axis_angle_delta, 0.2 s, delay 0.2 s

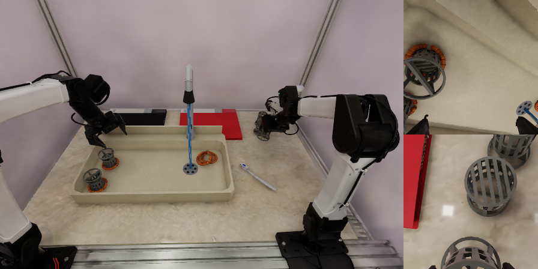R 445 -384 91, 55 13 -83, 8 -99 -11, 45. L 347 236 147, 15 -25 -96, 48 -83 29, 78. Camera -199 -35 638, 75 -7 -66, -7 -100 2

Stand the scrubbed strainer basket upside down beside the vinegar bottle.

right position: 1.0 -2.1 -2.6; rotation: -0.99 -0.14 -0.03 5.7; gripper: 0.0
left position: -0.8 3.7 -1.4; rotation: 0.84 0.54 -0.02 12.9; gripper: 7.8
